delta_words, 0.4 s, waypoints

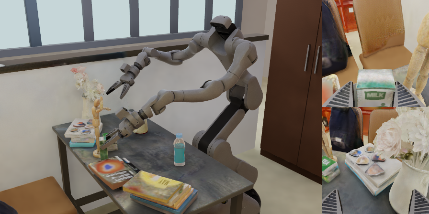R -296 660 2026, -54 57 -61, -75 0 66, 119. L -293 762 1541, -80 58 -13, -17 0 99, 68. Camera 868, 0 34 94, 100 0 0

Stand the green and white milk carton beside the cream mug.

R right 0 tipaway 0 open 1 L right 6 up 22 away 5 tipaway 0 close 7
